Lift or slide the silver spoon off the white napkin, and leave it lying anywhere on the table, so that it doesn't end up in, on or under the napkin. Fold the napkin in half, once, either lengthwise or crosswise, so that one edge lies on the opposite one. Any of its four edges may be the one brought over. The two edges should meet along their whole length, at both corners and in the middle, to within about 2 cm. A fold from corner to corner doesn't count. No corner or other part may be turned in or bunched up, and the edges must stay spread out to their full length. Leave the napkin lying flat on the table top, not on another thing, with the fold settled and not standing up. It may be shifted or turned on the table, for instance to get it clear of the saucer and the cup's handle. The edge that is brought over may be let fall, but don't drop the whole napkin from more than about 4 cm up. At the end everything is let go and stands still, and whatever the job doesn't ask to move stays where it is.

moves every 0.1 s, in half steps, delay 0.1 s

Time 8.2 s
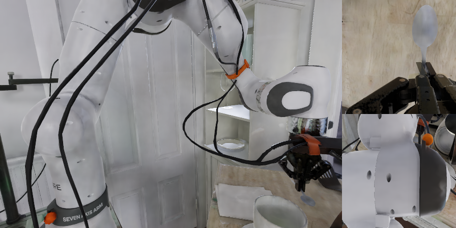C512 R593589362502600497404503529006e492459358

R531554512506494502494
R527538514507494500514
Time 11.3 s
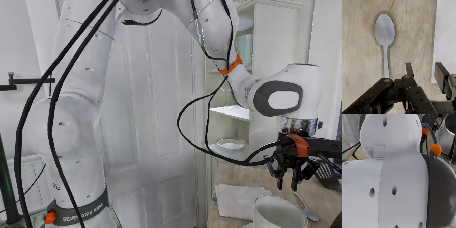C512 R582587363500600503404499527032e485454355

R463488486494498498500
R471488486494498498500
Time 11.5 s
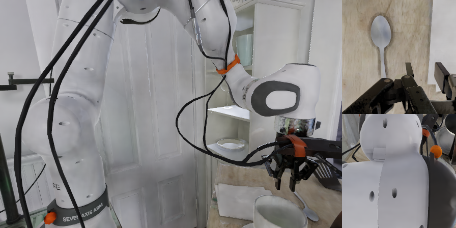C512 R580587362500600503404500527032e484453355

R475488487493498500500
R478490486493498500500
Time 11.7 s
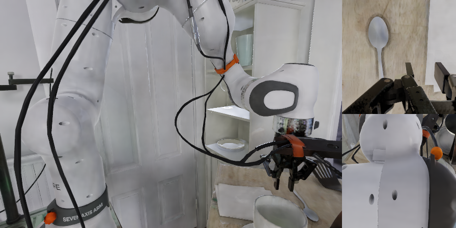C512 R579587362500600503404500527032e483453354

R479490487493498500500
R479492487493498500500
